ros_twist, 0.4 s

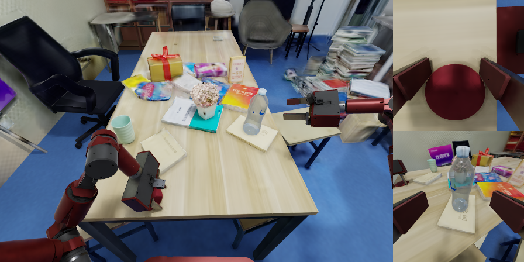R 649 -334 182, 40 84 -36, 90 -43 0, 91. L 392 133 15, -1 -32 -95, -100 5 0, 70. Base. Head 0 45. Camera 97 0 613, 71 1 -70, 1 -100 -1

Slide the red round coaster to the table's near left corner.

right_twist: {linear: {x: 0.000, y: 0.000, z: 0.000}, angular: {x: 0.00, y: 0.00, z: 0.00}}
right_gripper: {position: 0.092}
left_twist: {linear: {x: -0.003, y: 0.054, z: 0.000}, angular: {x: 0.02, y: -0.01, z: -0.05}}
left_gripper: {position: 0.069}
cmd_vel: {linear: {x: 0.000, y: 0.000}, angular: {z: 0.000}}
head: {pan: 0.00, tilt: 0.00}
